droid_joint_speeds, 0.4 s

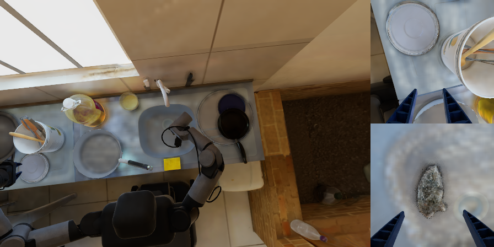R joints 84 -159 -79 -82 73 -66 -39, 428 -223 106, -5 2 -100, 22 98 1, 84. L joints -80 118 -60 -75 103 94 24, 289 604 391, 20 19 -96, 97 -14 17, 35. Camera 280 -240 1453, 14 -2 -99, -10 -99 0

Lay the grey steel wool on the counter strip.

[0.01, -0.01, 0.00, 0.03, -0.01, 0.00, -0.01, 0.17, 0.00, 0.00, 0.00, 0.00, 0.00, 0.00, 0.00, 0.65]
